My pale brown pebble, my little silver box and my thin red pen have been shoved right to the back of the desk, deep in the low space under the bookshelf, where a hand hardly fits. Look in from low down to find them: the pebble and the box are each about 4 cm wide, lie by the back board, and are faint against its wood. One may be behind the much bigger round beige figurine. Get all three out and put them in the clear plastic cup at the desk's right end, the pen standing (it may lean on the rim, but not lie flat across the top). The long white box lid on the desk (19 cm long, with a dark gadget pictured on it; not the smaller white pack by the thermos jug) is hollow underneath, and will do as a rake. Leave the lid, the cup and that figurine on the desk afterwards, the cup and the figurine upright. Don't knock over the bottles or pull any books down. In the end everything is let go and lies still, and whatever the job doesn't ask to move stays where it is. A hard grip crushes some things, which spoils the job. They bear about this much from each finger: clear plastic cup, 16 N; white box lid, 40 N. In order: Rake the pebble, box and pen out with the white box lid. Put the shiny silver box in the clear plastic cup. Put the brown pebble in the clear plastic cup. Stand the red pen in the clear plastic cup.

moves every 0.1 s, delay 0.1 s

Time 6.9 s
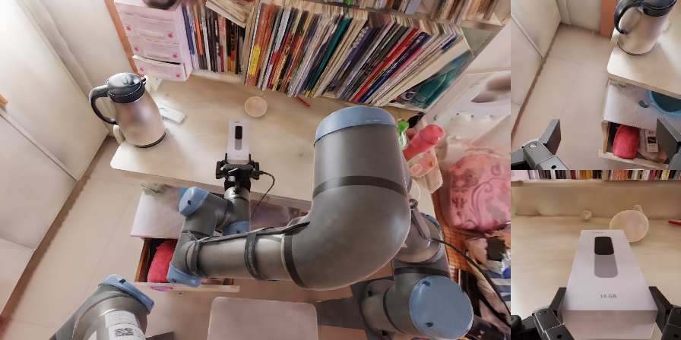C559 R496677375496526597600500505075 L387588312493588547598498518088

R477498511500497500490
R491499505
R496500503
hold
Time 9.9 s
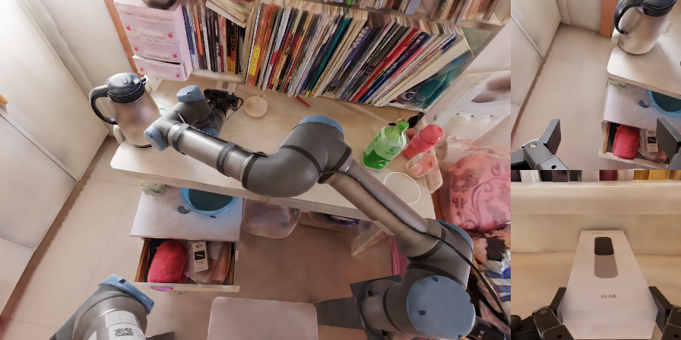C559 R482682453510525596599500490075 L387588312493588547598498518088

R497499474
R494496465
R494497452500499501490
R493497446500498501490
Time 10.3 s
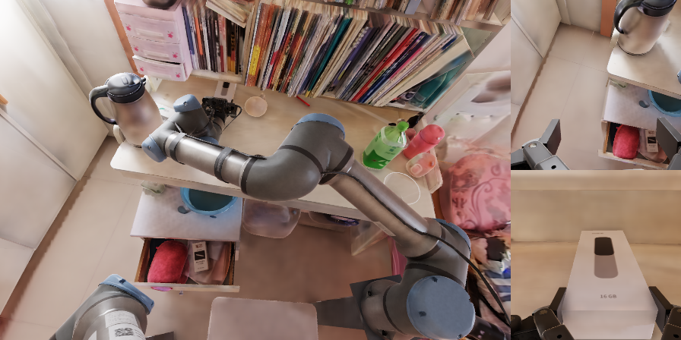C559 R481683443510525596599499490075 L387588312493588547598498518088

R493496441500497501490
R492496442
R494497441501498500490
R495497441501498500490
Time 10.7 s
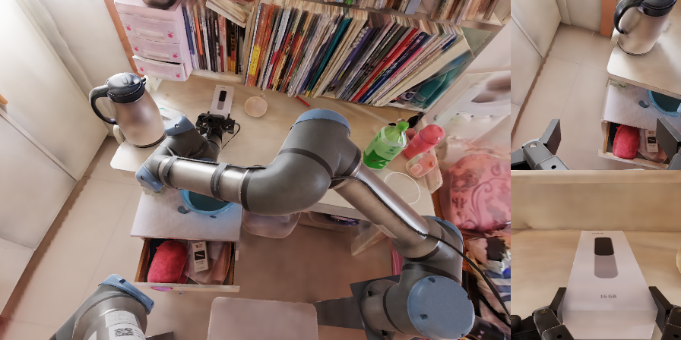C559 R478683420507525596600500493075 L387588312493588547598498518088

R499498440500496500490
R501497441500496501490
R507498441500495501490
R510498441501495501490
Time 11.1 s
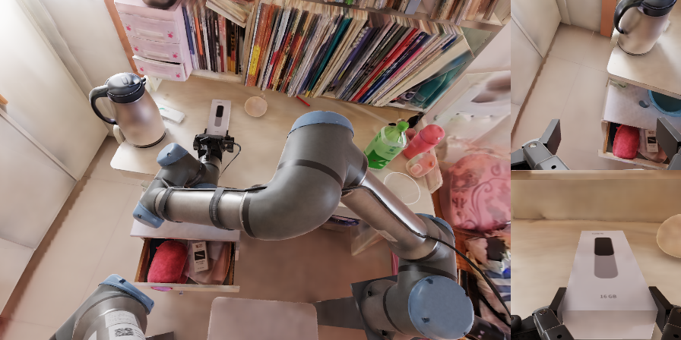C559 R479683401503525597600500497075 L387588312493588547598498518088

R513498443500495500490
R513497445500495500490
R511498458500496500490
R508498469500497501490
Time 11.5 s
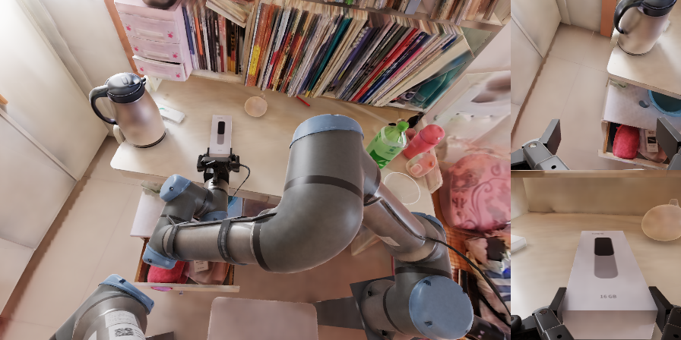C559 R484682380497525597600499504075 L387588312493588547598498518088

R503490487
R501482496
R510474503
R520472503
